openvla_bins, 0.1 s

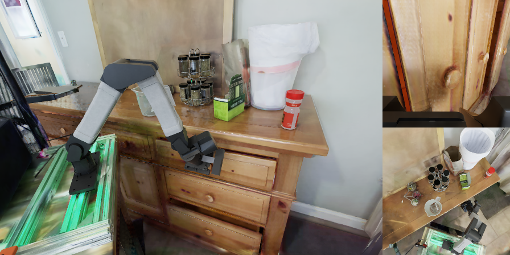R 16 137 796, 35 32 88, -24 94 -24, 50. Camera 340, -7 -88 -47

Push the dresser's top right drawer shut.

127 128 126 128 127 128 181
